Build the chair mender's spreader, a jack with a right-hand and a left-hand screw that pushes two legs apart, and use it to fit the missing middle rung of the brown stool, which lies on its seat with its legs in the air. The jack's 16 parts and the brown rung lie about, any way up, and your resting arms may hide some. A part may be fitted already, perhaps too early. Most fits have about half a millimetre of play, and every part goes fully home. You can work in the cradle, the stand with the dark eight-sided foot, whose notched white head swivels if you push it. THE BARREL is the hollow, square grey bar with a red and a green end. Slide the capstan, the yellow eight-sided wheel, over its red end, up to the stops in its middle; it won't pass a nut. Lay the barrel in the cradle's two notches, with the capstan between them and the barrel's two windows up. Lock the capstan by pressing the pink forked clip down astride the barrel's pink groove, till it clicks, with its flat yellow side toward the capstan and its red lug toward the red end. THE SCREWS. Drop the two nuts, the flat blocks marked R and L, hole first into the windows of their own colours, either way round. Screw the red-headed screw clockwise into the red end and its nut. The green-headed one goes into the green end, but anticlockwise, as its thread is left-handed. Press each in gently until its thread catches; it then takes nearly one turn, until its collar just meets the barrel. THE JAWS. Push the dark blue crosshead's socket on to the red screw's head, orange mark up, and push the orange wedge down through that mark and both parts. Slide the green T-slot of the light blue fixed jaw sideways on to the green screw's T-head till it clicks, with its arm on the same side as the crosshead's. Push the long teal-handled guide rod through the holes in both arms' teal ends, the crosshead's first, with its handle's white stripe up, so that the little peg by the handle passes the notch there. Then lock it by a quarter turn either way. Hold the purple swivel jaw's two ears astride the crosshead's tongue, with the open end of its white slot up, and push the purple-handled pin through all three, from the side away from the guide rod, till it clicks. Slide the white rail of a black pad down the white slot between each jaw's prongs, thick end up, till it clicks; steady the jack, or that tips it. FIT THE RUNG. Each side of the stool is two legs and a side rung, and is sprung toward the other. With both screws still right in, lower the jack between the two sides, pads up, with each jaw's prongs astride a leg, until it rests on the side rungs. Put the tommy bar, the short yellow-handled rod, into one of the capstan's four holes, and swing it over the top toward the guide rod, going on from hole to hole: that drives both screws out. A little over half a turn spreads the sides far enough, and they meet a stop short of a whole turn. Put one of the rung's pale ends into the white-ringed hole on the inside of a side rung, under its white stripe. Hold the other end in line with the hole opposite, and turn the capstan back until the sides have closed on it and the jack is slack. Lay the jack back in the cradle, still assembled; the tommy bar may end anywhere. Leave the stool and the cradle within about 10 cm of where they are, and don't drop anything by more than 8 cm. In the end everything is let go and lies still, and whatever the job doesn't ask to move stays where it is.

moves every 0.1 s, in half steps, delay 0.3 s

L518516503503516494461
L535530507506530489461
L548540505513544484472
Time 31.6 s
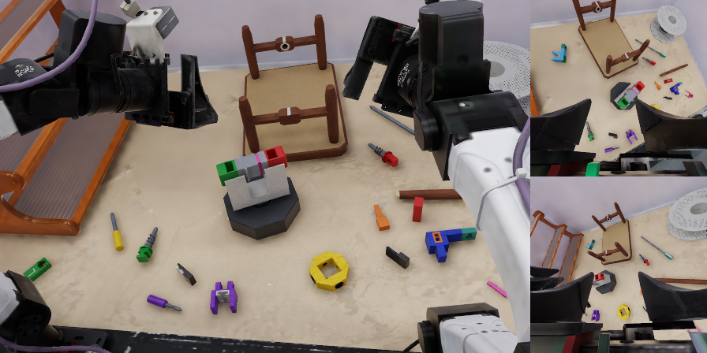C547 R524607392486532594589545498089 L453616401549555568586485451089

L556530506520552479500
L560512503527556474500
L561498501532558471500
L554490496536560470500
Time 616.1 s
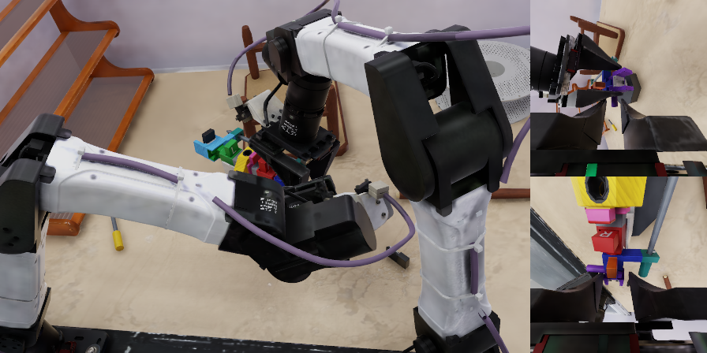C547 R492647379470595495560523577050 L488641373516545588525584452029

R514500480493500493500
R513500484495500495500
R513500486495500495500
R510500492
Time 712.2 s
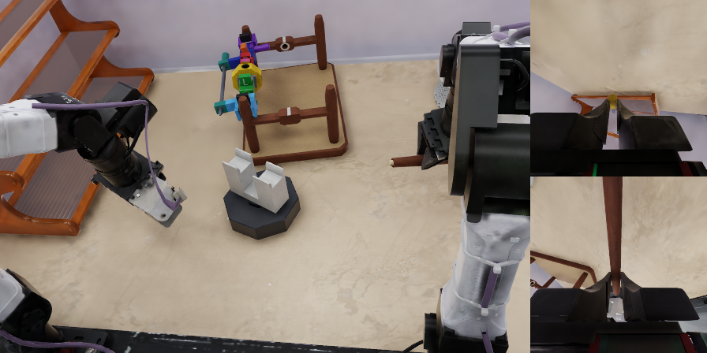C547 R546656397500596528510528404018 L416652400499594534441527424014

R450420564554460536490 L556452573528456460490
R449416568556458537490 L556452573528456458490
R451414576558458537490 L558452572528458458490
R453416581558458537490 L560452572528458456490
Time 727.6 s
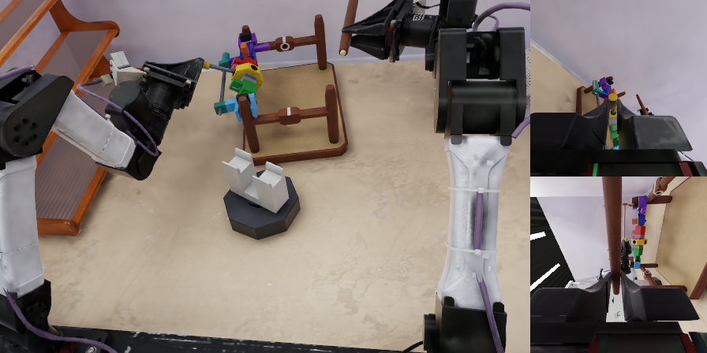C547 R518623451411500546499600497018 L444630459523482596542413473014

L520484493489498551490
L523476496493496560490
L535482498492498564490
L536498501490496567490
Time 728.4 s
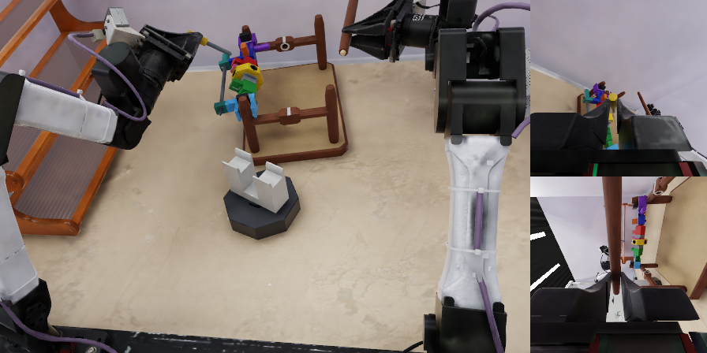C547 R518623451411500546499600497018 L449616458529488595564429471014

L530512501491490570490
L528512501491490570490
L530518503491488572490
L530526505491488572490
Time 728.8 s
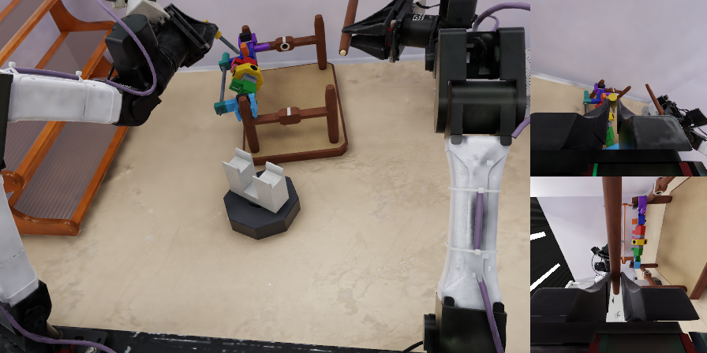C547 R518623451411500546499600497018 L457613459531497595581449472014

L531542508491488574490
L533566510486488577490
L535584510484488578490
L535586510483488580490
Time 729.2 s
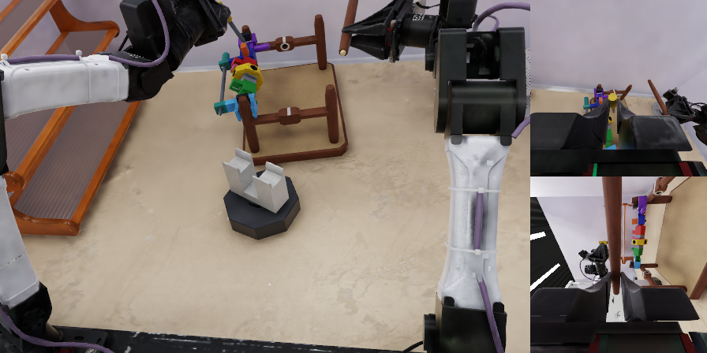C547 R518623451411500546499600497018 L465604458530501595591471471014

L533582508486488579490
L531578508488490577490
L527578507488490575490
L519578506487490569490
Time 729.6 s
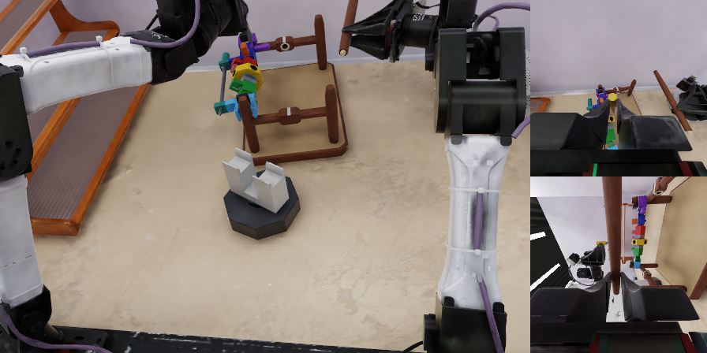C547 R518623451411500546499600497018 L473605459527510596596497473014

L511576506488490563490
L503576505490490555490
L497574504491490547490
L495572503492490541490
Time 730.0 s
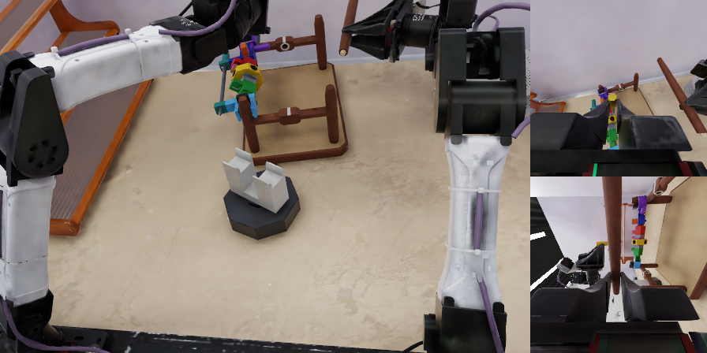C547 R518623451411500546499600497018 L481608459523517596594522474014

L497570504491492537490
L499564506493492535490
L499562504493492535490
L497558504493494529490
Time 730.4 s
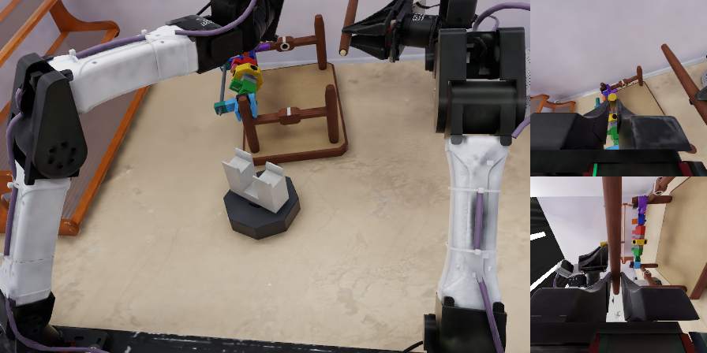C547 R518623451411500546499600497018 L483611459519521596590536475014

L493554503493494525490
L491550502492494519490
L489546504495494517490
L491546504495494515490
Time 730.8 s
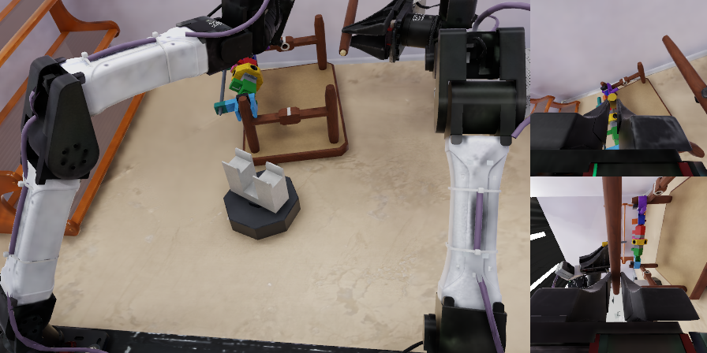C547 R518623451411500546499600497018 L484614459516523596587543475014

L491546504495494515490
L493544503494494513490
L496534501494496509490
L496516499497498506490
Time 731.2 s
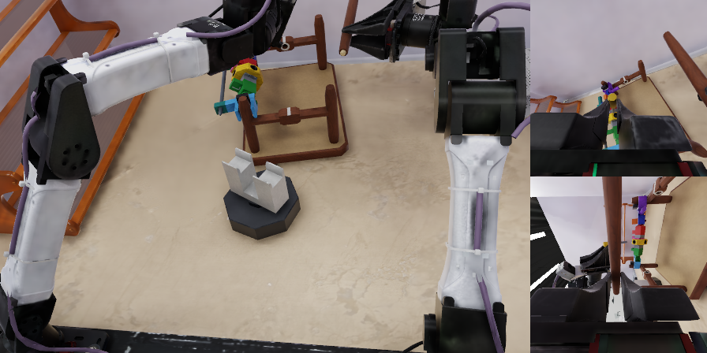C547 R518623451411500546499600497018 L484615459515524596586545475014

L498496498
L500486498
L500488498
L502488498
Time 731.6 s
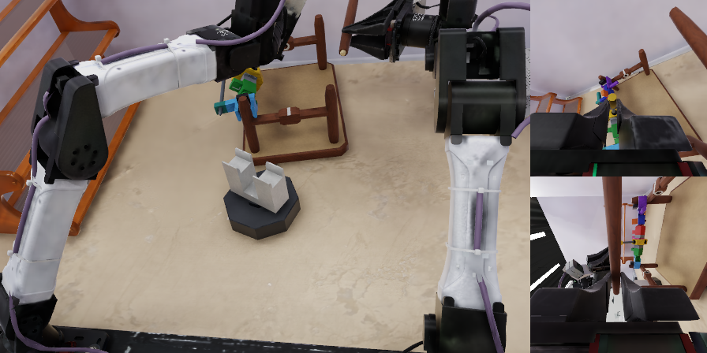C547 R518623451411500546499600497018 L483621460512528595583550475014

L502488498
L500488500
L500488500
L500488500
L500488500
L500490500
L500490500
L500490500
L500490500
L500490500
L500492500
L500492500
L500496498502502502490
L502500498501502506490
L505504497501502508490
L505510497500504512490
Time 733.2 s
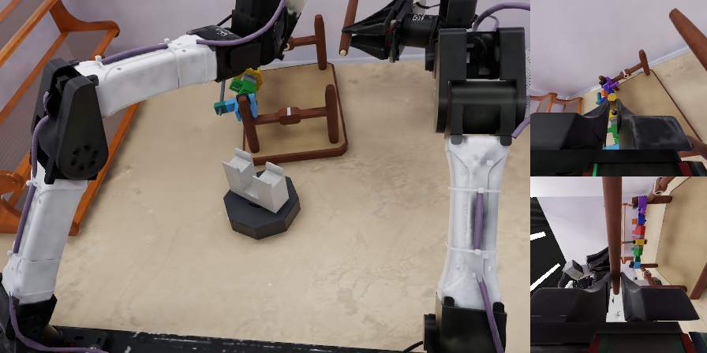C547 R518623451411500546499600497018 L483621460512527596583550476014

L507512495499504514490
L507516495499504514490
L507516497498502512490
L504518499499500508490
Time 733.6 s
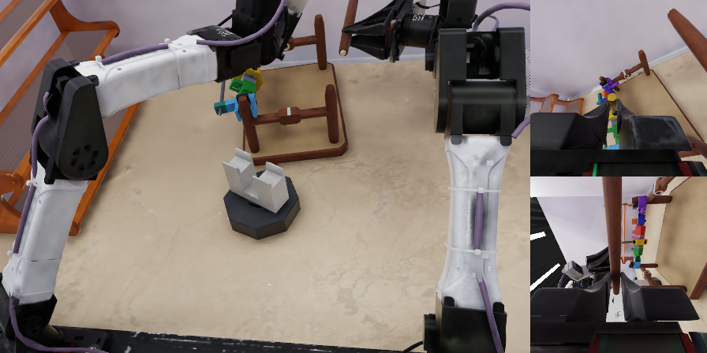C547 R518623451411500546499600497018 L483620460512527596582552475014

L497520504497500506490
L493524507497498506490
L491526506497498506490
L489528506497498506490
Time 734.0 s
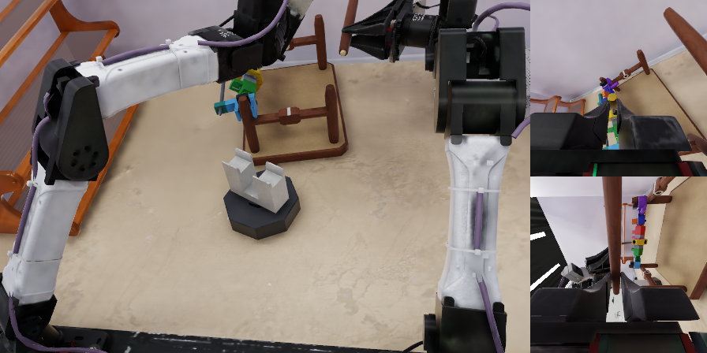C547 R518623451411500546499600497018 L484620459513527596580555474014

L487534504497498506490
L485540503497498508490
L484544501497500508490
L482540501497500506490
L481528503
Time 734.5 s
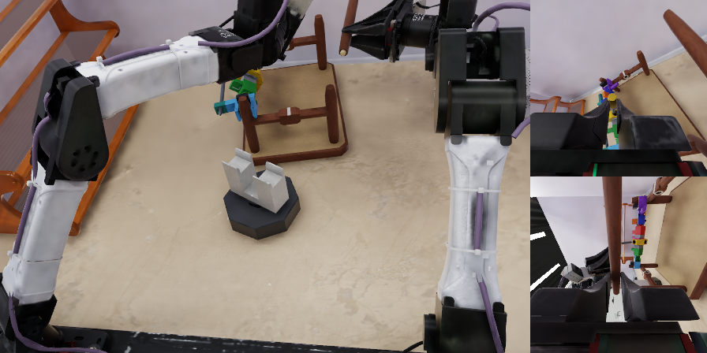C547 R518623451411500546499600497018 L484621459513526596580554474014

L485518503
L487518504
L487518504495498505490
L487520504495498505490
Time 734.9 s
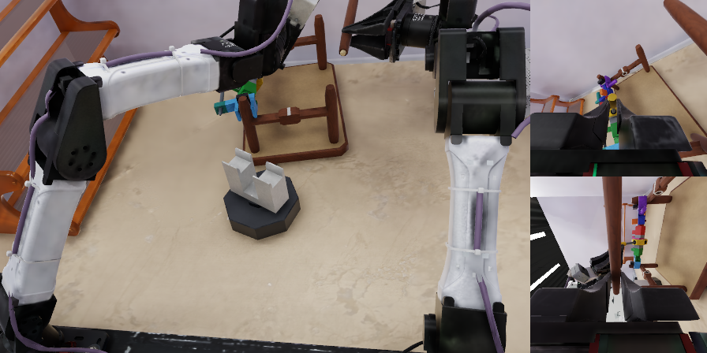C547 R518623451411500546499600497018 L484624459513526596579555474014

L487520504495498505490
L487520504495498505490
L489518502495500505490
L492518501497500506490
L494514499
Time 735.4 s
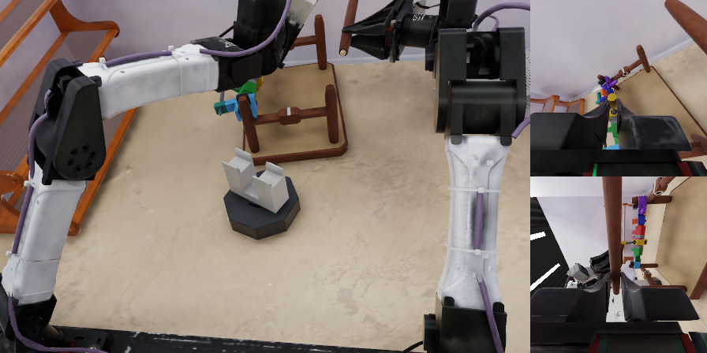C547 R518623451411500546499600497018 L483624459513526596579555474014

L496508499
hold
hold
L488492498501500484490
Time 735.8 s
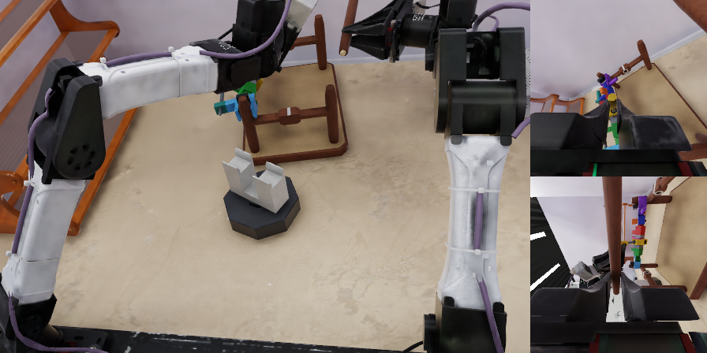C547 R518623451411500546499600497018 L482626459512528595579556474014

L478484500502500468490
L465478502501500451490
L458476505500498443490
L455478504501496439490
L453482503499494439490
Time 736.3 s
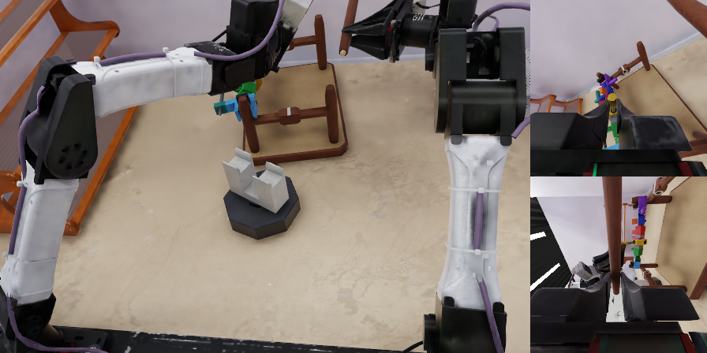C547 R518623451411500546499600497018 L481625459516527595581551472014

L451486503499494439490
L450490505499494439490
L448494505499494439490
L448498505497494438490
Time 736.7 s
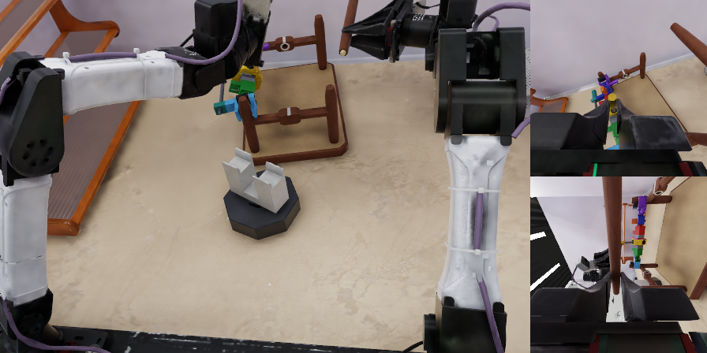C547 R518623451411500546499600497018 L475622458524521595592526471014

L448504505497494438490
L450506505497494438490
L453510503497496438490
L453514503497496438490
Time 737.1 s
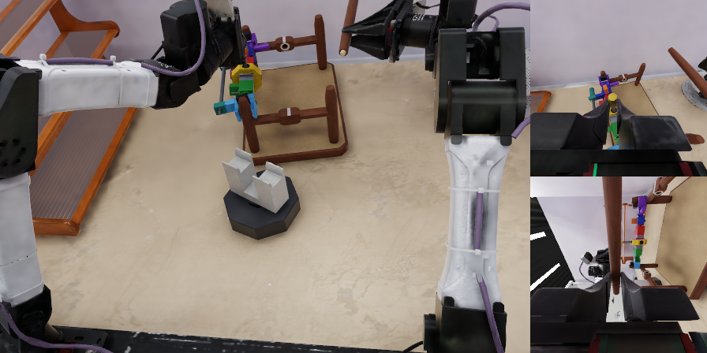C547 R518623451411500546499600497018 L468621458529514595596498471014

L453518503497496438490
L455522504497496436490
L457526504497498436490
L458528505497498436490
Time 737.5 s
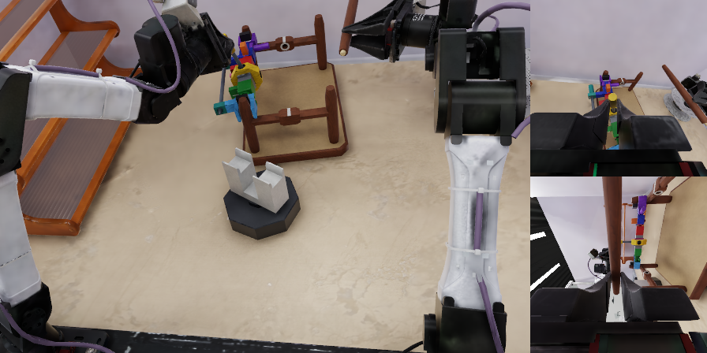C547 R518623451411500546499600497018 L461622458530506595591470472014

L462532505497500436490
L464534508499500437490
L466538510502498435490
L468542510502498433490
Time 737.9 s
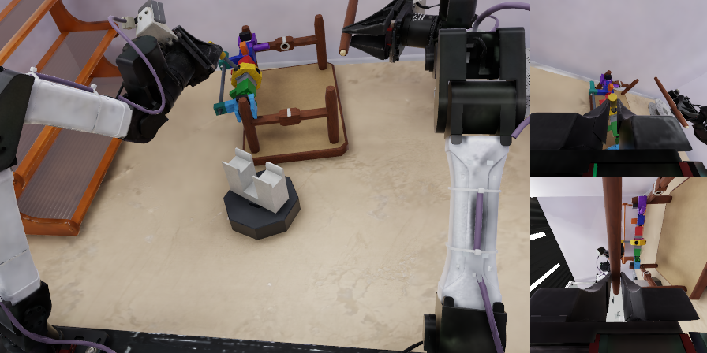C547 R518623451411500546499600497018 L455625458530498595580445474014

L470546509500498431490
L472548509501500429490
L476548508500500431490
L480546507500500435490
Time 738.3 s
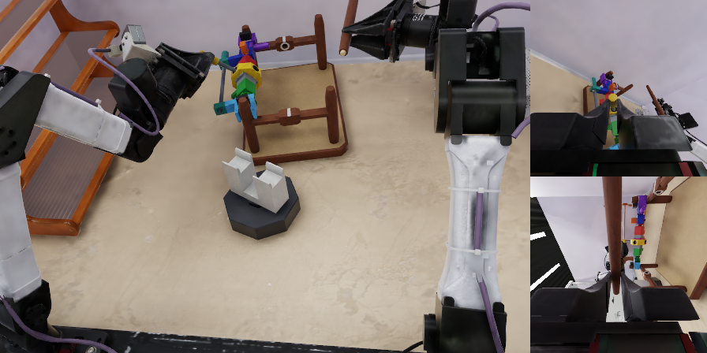C547 R518623451411500546499600497018 L450629458528491596563426474014

L485538505500500447490
L489530504499498463490
L493522503501498474490
L502508502499498492490
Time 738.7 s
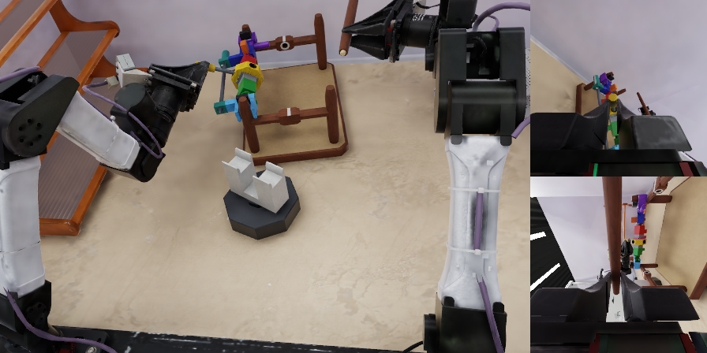C547 R518623451411500546499600497018 L447634459524483596540412475014

L508500501499500504490
L512492502499498514490
L514486501500498522490
L514488501500498520490
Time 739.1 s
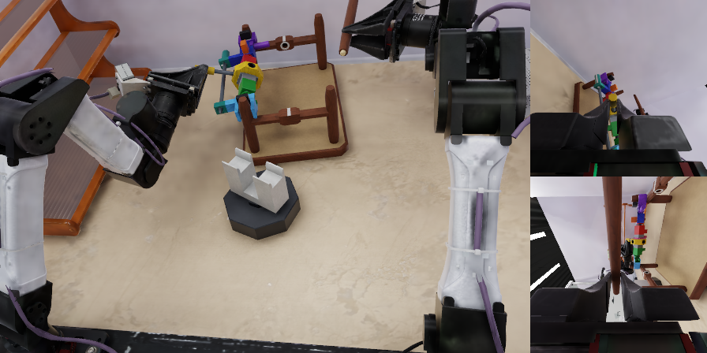C547 R518623451411500546499600497018 L446636459523482596533409475014

L510492502501498514490
L508498503501500508490
L508500503
L508500503
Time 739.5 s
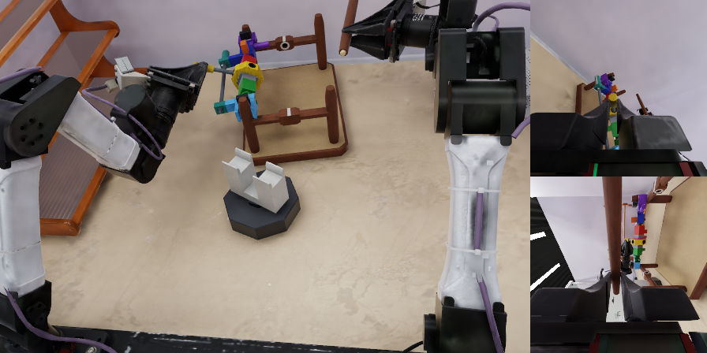C547 R518623451411500546499600497018 L446634459523484596540412476014

L508500501
L508500503
L506500503
L506500503
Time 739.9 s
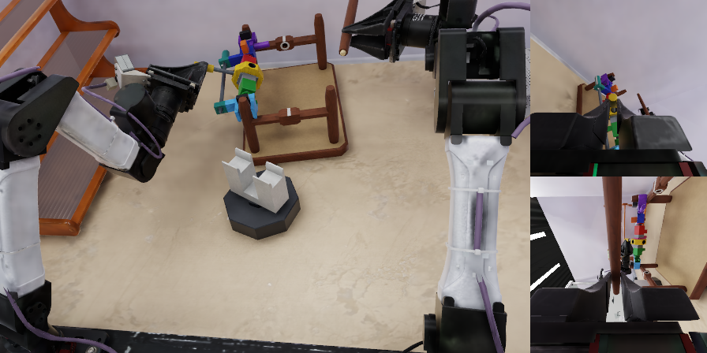C547 R518623451411500546499600497018 L446634459524485596542412476014

L504500503
hold
hold
hold
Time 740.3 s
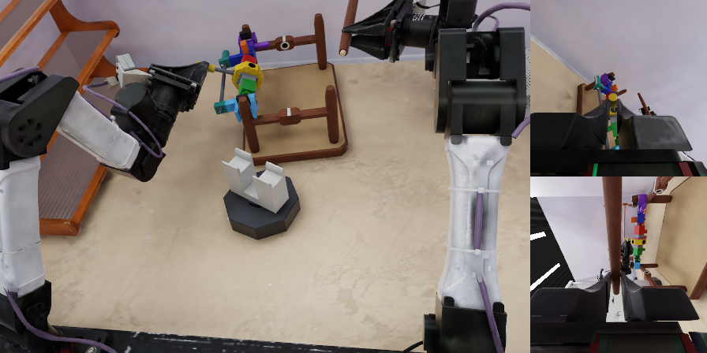C547 R518623451411500546499600497018 L447634459524485596543413476014

L496498501
L490496500
L482492501
L476488500
L468484498
L458480496
L454478496
L452480493
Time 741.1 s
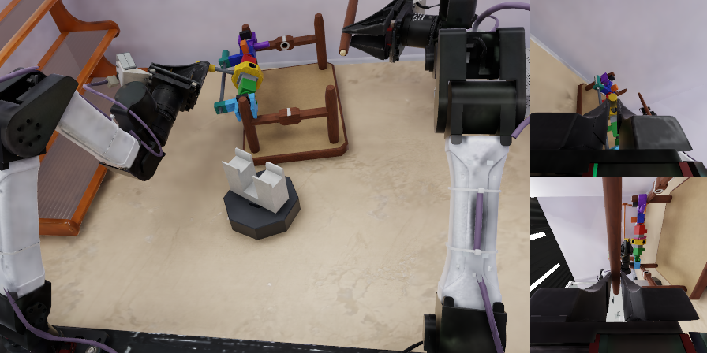C547 R518623451411500546499600497018 L447634459525485596543413476014

L475472493502498511490
L502468488499500526490
L525462484498504542490
L533456488499502549490
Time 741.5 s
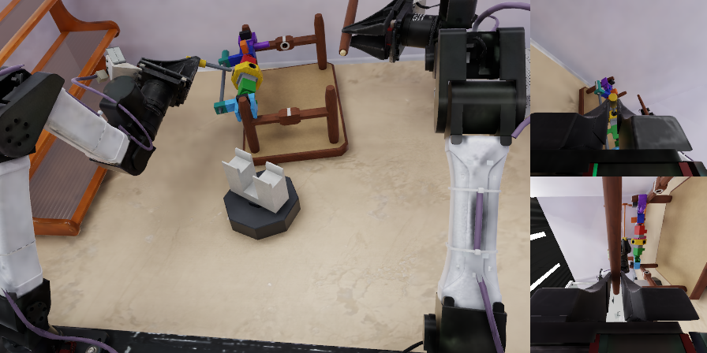C547 R518623451411500546499600497018 L442631460524485596544414476014

L540456491500504553490
L542464495500502555490
L539476497497500558490
L537482497497498558490
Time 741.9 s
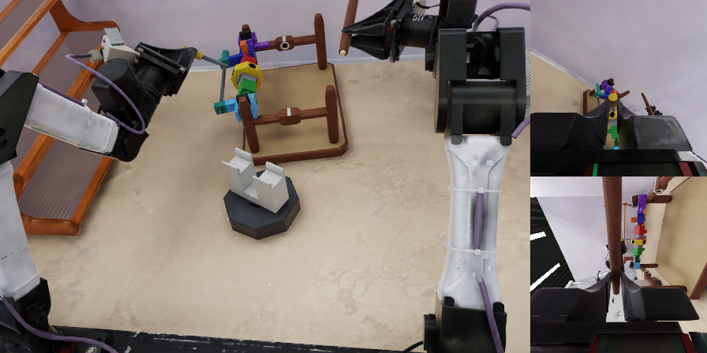C547 R518623451411500546499600497018 L444624459526489596558423475014

L537482497497496558490
L537482497497496558490
L537482497498496557490
L537484497500496557490
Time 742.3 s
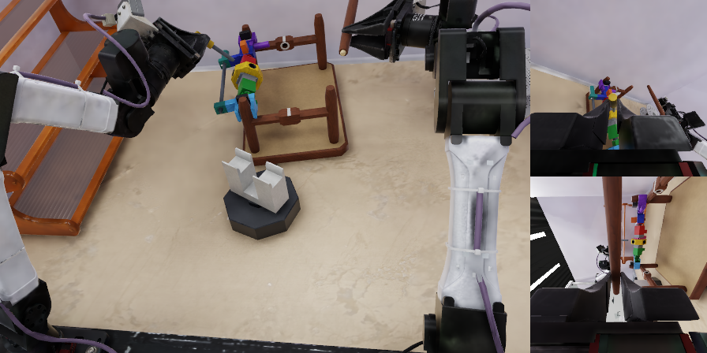C547 R518623451411500546499600497018 L451618459530497595576441474014

L537490497500496557490
L539498499497496558490
L540508501497496558490
L544526506495494560490
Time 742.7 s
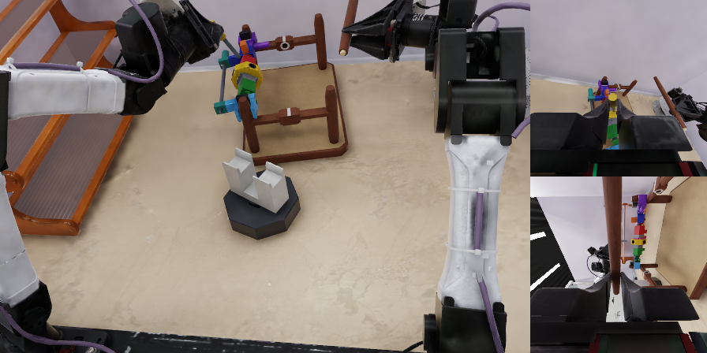C547 R518623451411500546499600497018 L459614459531504595589463473014

L546550506493494562490
L546562506490494563490
L544562506490494563490
L542554506493494562490
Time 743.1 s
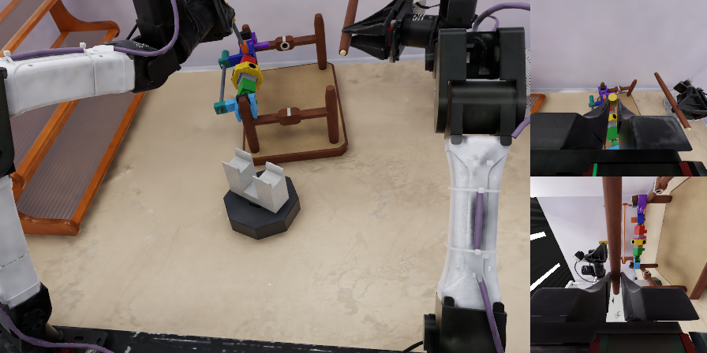C547 R518623451411500546499600497018 L467606458529508595595487472014

L538550505493494558490
L532552504494494554490
L526554505493494548490
L517556505495494540490
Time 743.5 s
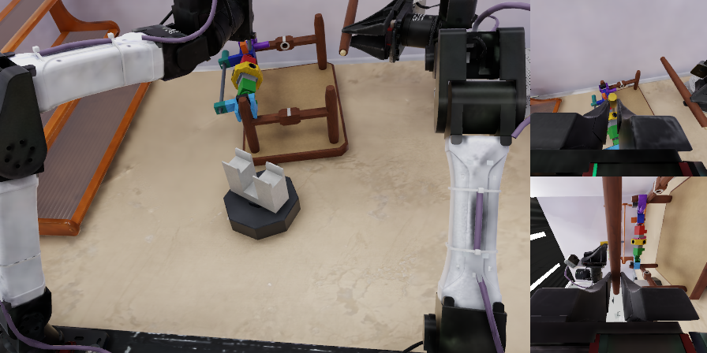C547 R518623451411500546499600497018 L475609459525517595595514472014

L511554506496494532490
L507552505497494526490
L509546506498494522490
L513542506498496520490
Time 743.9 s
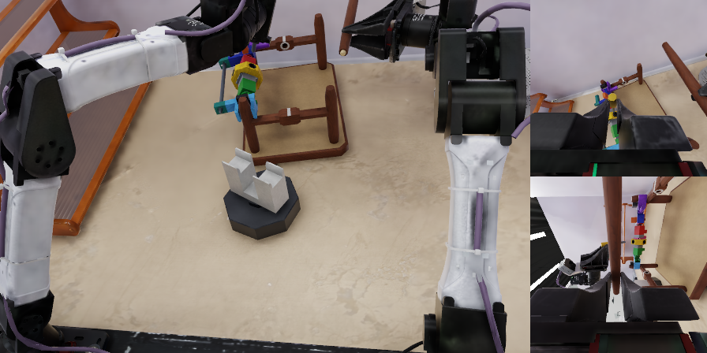C547 R518623451411500546499600497018 L480612458521523595590534473014

L515540505499496518490
L511538504497498514490
L508536503497498508490
L505532505
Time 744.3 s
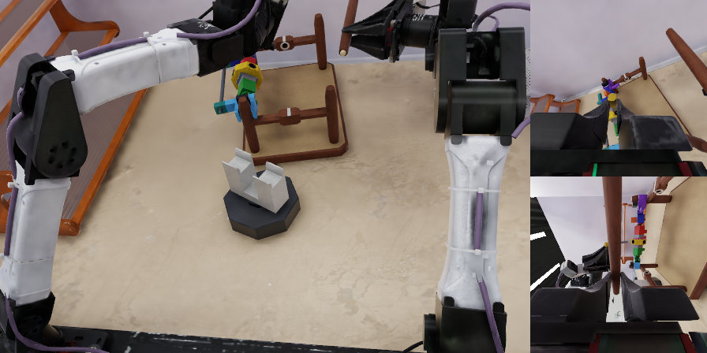C547 R518623451411500546499600497018 L481615459517525595586544473014

L505528505
L505526505
L505526505
L505524505
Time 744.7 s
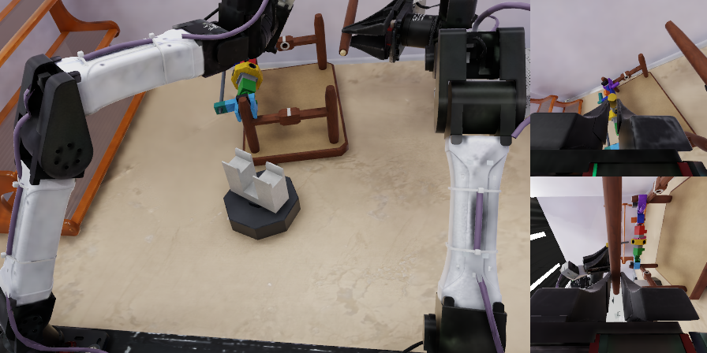C547 R518623451411500546499600497018 L482616458516526595584547473014

L505518505
L504504503
L502494500
L502488500503498494490
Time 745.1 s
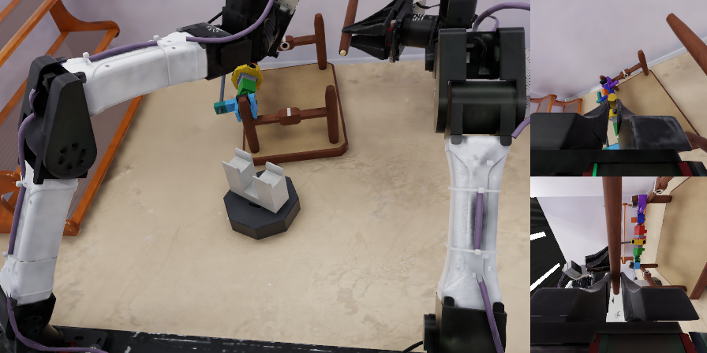C547 R518623451411500546499600497018 L482620459515528595583549473014

L502488500503498494490
L502490500
L502492500
L502494498
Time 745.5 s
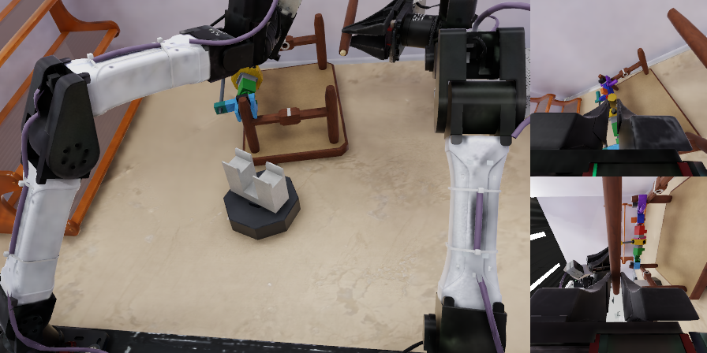C547 R518623451411500546499600497018 L482621459514528595583549473014

L502494498
L500496500
hold
hold
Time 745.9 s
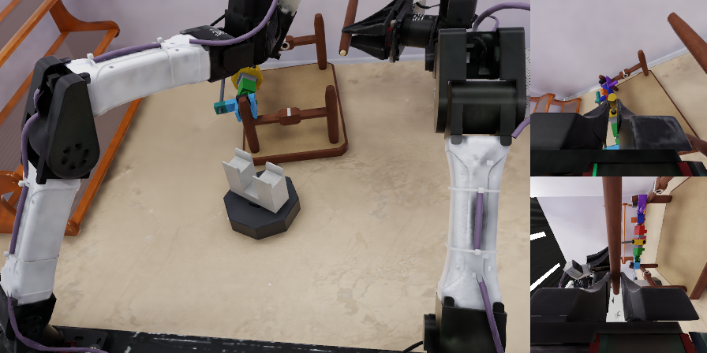C547 R518623451411500546499600497018 L482620459514527595584547474014

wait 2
L498504502499498506490
L500508502498494510490
L495512503498494510490
L491528502496494511490
L488542500491496515490
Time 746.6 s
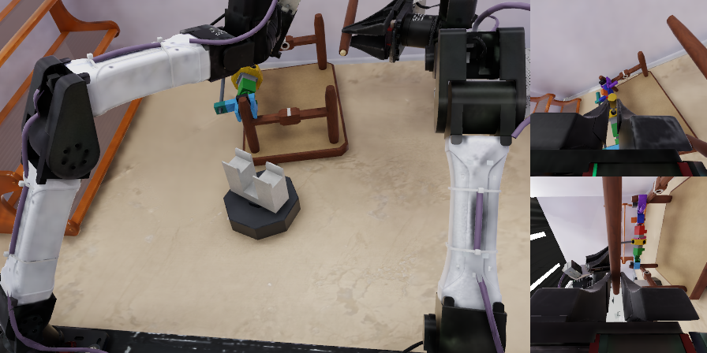C547 R518623451411500546499600497018 L483619459514526596585547475014

L486550499491498515490
L486554499492500513490
L486552499492500513490
L484554499492500513490
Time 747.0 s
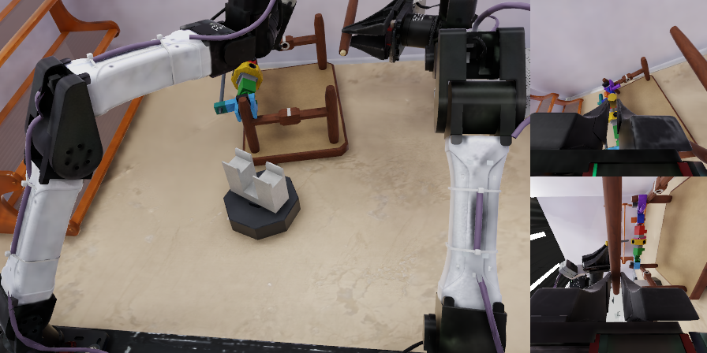C547 R518623451411500546499600497018 L482616460512524596586547478014

L484550499494500511490
L484546499494500509490
L486540497494500509490
L490528498497500508490
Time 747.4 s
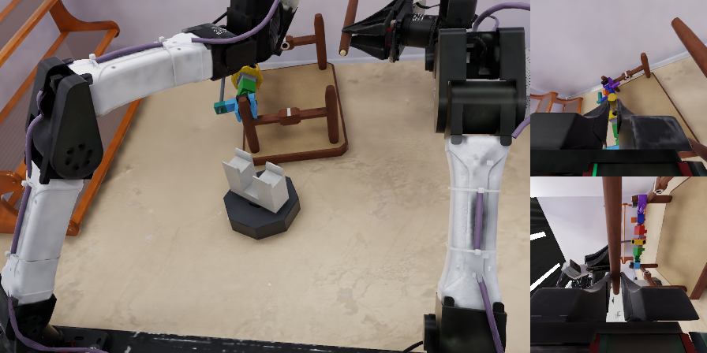C547 R518623451411500546499600497018 L482619460511525596585548477014

L490520500497500506490
L490520498497502508490
L490522498497502508490
L490520498497500508490
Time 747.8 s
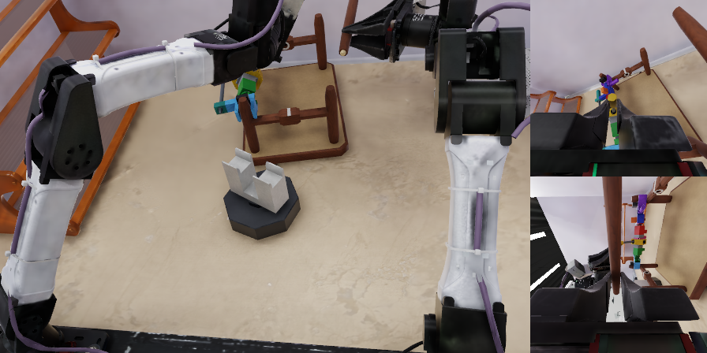C547 R518623451411500546499600497018 L482622459511526596584548477014

L492512499497500506490
L496502499
hold
hold
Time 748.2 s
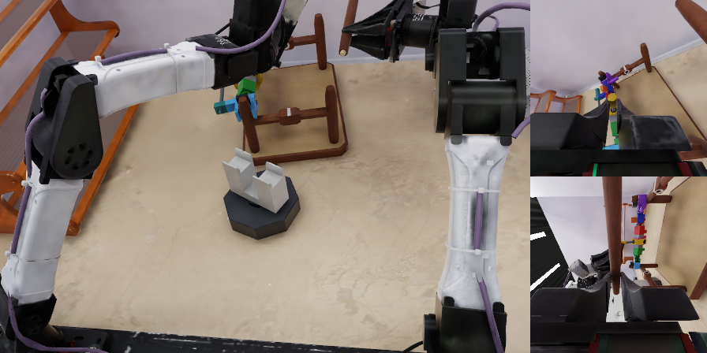C547 R518623451411500546499600497018 L481624459510528596583550477014

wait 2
L488492500501502484490
L478484500502502468490
L465480500503500452490
L459478501500498443490
L455482502501498441490
